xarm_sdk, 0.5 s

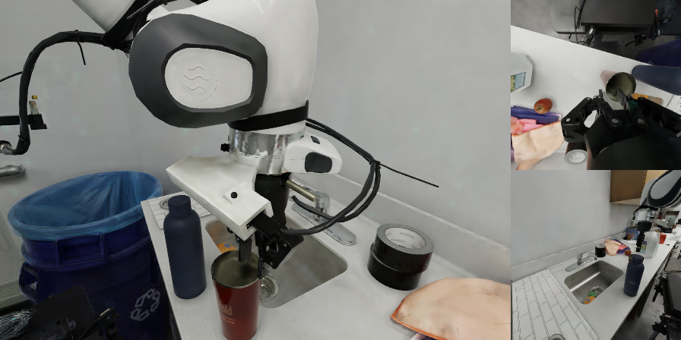R 382 -121 177, -1 12 -99, 1 99 12, 38. Camera 173 -342 447, 65 67 -36, 71 -70 -1
arm.set_servo_cartesian([382.4, -121.0, 177.4, 173.3, -0.4, 179.3])
arm.set_gripper_position(373)

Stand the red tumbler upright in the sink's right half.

arm.set_servo_cartesian([377.4, -120.1, 175.1, 173.3, -0.4, 179.9])
arm.set_gripper_position(370)
